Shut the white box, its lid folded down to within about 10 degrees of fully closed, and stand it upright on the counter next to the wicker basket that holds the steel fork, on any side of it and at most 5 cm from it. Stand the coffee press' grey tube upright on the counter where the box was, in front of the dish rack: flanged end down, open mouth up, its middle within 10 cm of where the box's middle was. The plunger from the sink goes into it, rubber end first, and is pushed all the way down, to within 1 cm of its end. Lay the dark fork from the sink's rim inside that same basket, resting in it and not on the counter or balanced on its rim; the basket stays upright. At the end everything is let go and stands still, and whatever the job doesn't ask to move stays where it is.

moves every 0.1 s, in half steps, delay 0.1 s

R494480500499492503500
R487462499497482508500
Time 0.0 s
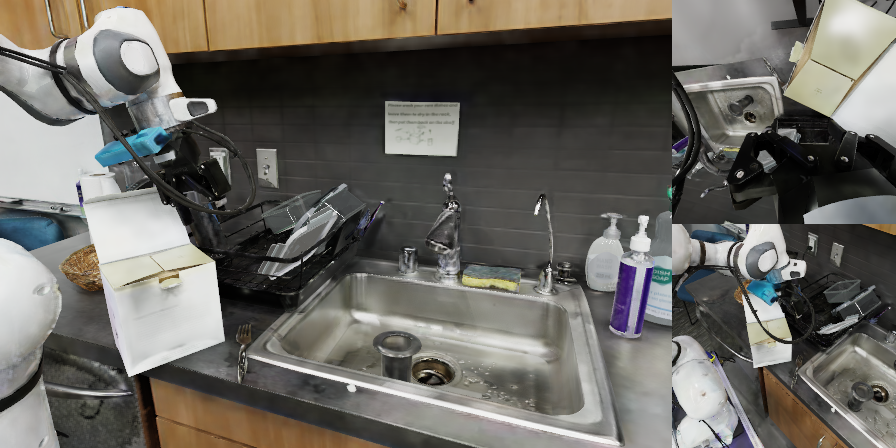C517 R444557435526596503417521552088e391464322

R478434499497468512500
R472410495494460516500
R452380500493444520500
R436362507492430523500
R405376533490420522500
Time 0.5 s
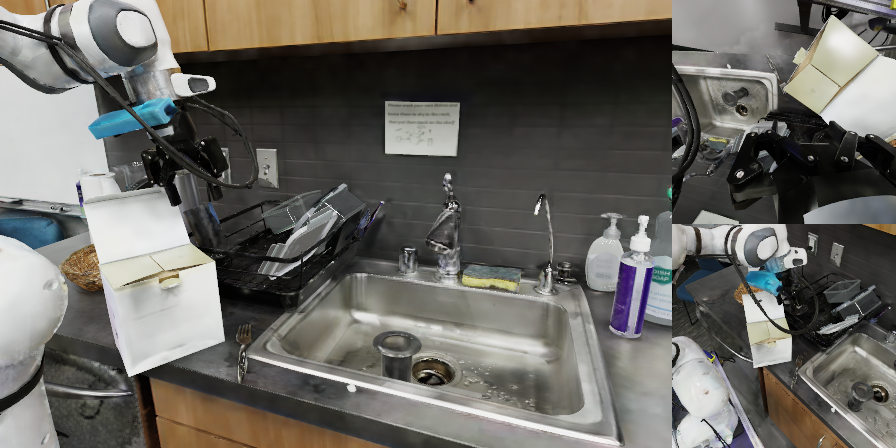C517 R438543436517598506405515528088e394464319

R385398557488414518500
R366448578486414513500
R359488594482416510500
R365540592480420509500
R373574586480422509500
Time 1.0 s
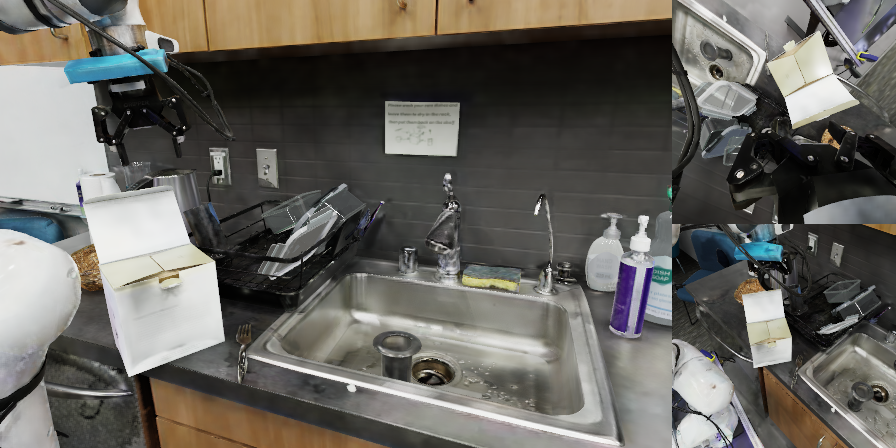C517 R415533447508599507403509476088e401462323

R395592570485432511500
R415596560489440511500
R438576543494454511500
R453556533498464510500
R472528521500478506500
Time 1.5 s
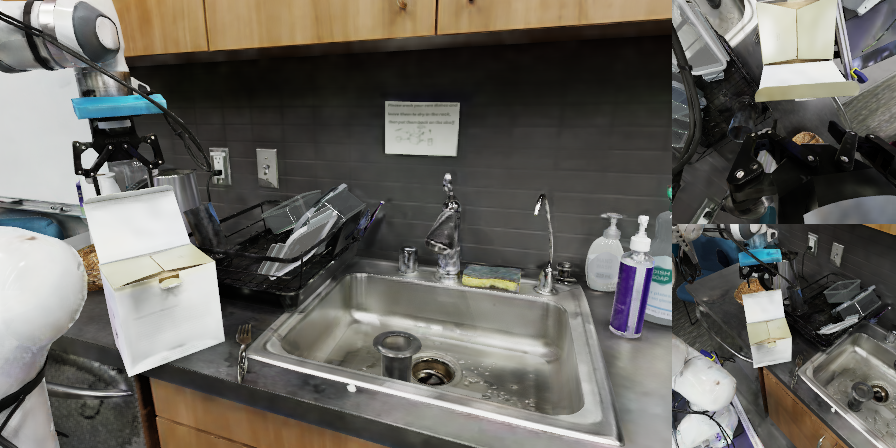C517 R399550456502600499417501444088e405459338

R482510514502486506500
R491498510503492503500
R492494508503494503500
R492494508
R492494508
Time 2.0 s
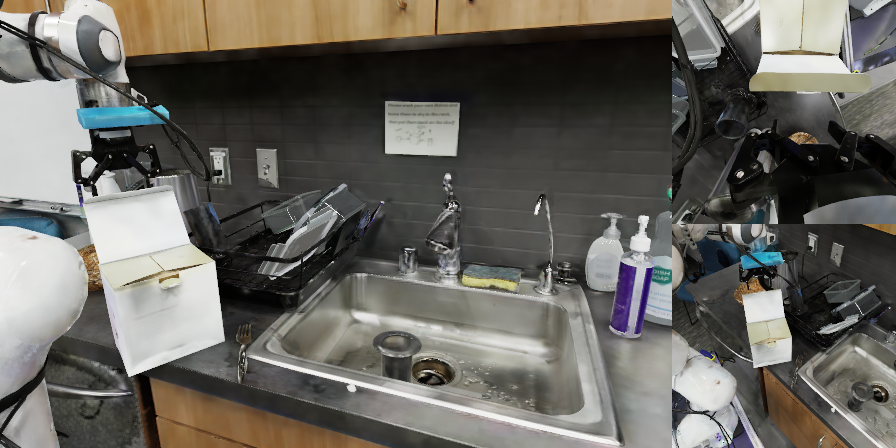C517 R398551457501600499420500440088e405459341

R494494507
R497496503
R499496503
hold
hold
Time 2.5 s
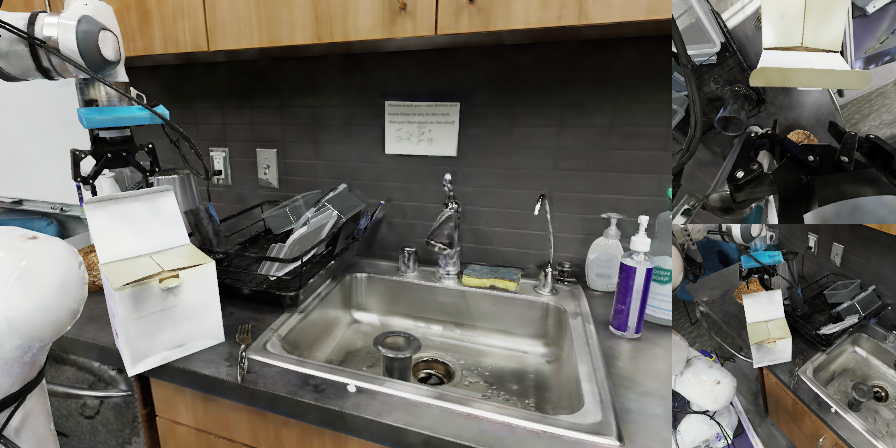C517 R397551458500600500421500439088e405459340

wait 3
R517502480
R535504459500504500500
R556498431
R573492404
R579480389
R579470378
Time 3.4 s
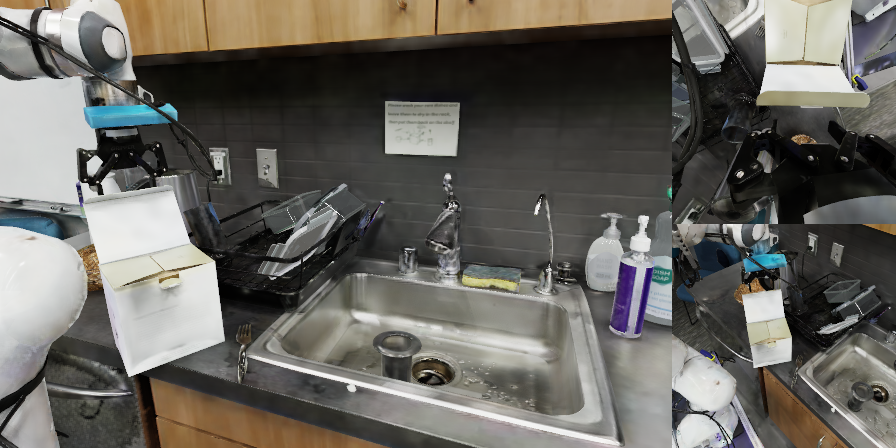C517 R405550451500600500420500440088e405460332

R575476375
R575488373
R575514375
R577534379
R573560385
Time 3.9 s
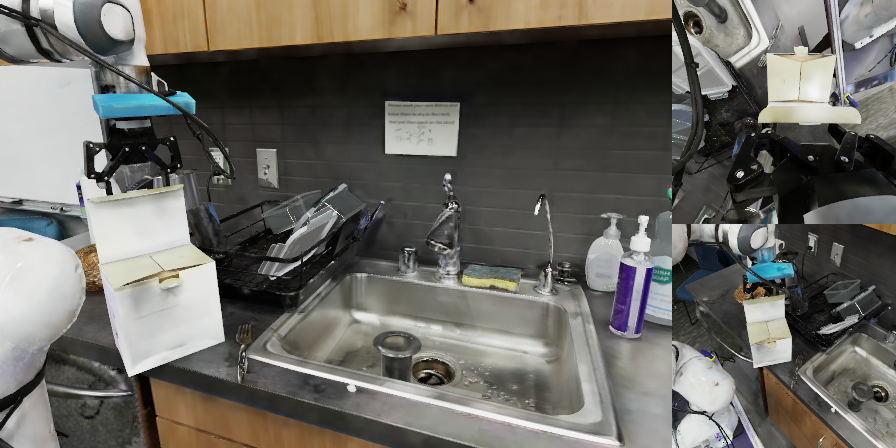C517 R418547433499600501420500440088e403464315

R570576393
R561588407
R553596424
R540588444
R530576459
